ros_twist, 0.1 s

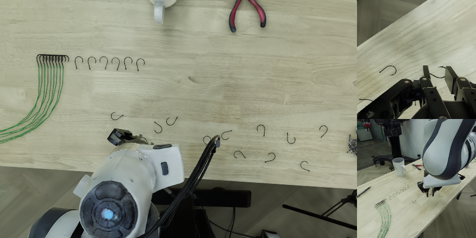R 482 77 45, 1 0 -100, 58 82 1, 28. Camera 645 -10 751, -15 2 -99, 1 -100 -2

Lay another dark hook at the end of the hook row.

twist: {linear: {x: 0.145, y: -0.014, z: 0.004}, angular: {x: 0.00, y: 0.00, z: -0.48}}
gripper: {position: 0.000}
